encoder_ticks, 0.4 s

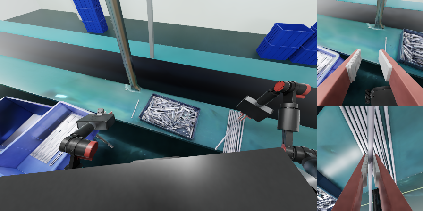R joints 124 -51 -80 -75 28 118 35, 402 -586 103, -1 1 -100, -81 -58 0, 8. L joints -71 -101 134 -137 40 77 -15, 469 263 191, 78 -9 -61, -10 -99 1, 30. Torso joints 567. Base. Head -6 54. Camera 106 -7 743, 58 -5 -81, -9 -100 0
3459,1467,1137,1193,2368,3385,2451,8,1235,899,3568,487,2508,2928,1880,30,567,0,0,2048,1984,2666

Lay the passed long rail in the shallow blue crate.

3459,1468,1137,1193,2368,3385,2451,0,1185,876,3590,551,2455,2983,1886,30,567,0,0,2049,1984,2664
